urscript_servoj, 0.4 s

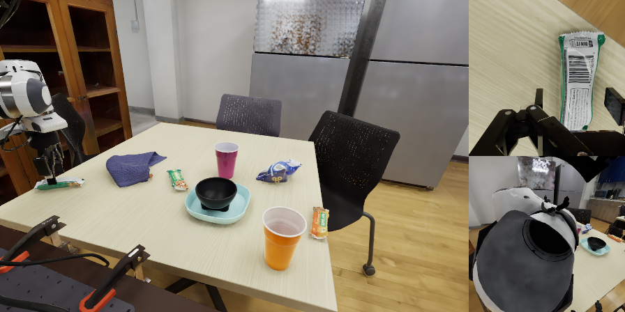R joints 40 45 1 -116 -5 159 97, 422 385 39, -1 -2 -100, 79 61 -2, 67. Camera 1 -341 440, 86 27 -43, 32 -95 4
servoj([0.7019, 0.7851, 0.0245, -2.0194, -0.0919, 2.7813, 1.6945])
rq_move(59)

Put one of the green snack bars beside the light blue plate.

servoj([0.7097, 0.8674, 0.0232, -1.9642, -0.0866, 2.8217, 1.7066])
rq_move(69)
